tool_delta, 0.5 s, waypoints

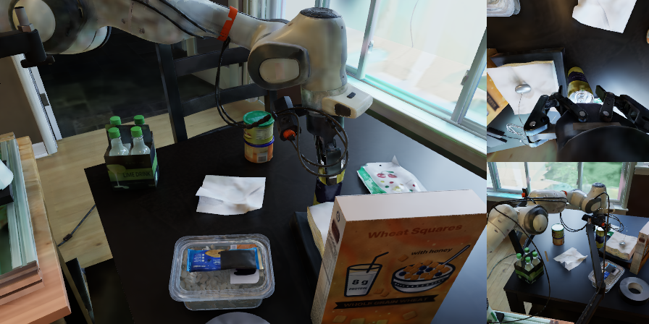R 186 483 635, 16 99 -1, -4 2 100, 82. Camera 602, 0 58 81, 100 0 0

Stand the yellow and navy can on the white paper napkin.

R493500501499498499435
